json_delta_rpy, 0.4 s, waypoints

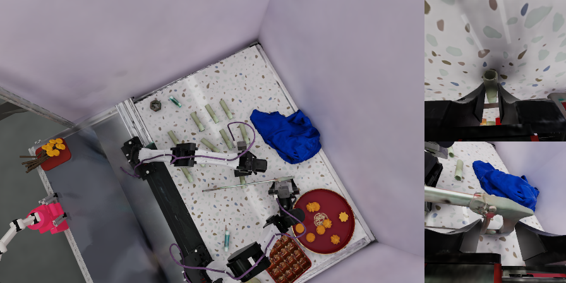R 516 -155 97, 48 86 -17, 84 -41 35, 72. L 380 -30 19, 3 2 -100, 91 -41 2, 25. Camera 219 -13 1434, 9 13 -99, 84 -54 0

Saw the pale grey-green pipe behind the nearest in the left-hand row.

{"right": {"position": {"x": 66.5, "y": -38.4, "z": 1.4}, "rotation": {"roll": -1.7, "pitch": -2.8, "yaw": -0.8}, "grip": 0.34}, "left": {"position": {"x": -0.4, "y": -7.8, "z": -3.9}, "rotation": {"roll": -1.2, "pitch": -0.4, "yaw": -0.2}, "grip": 0.00}}
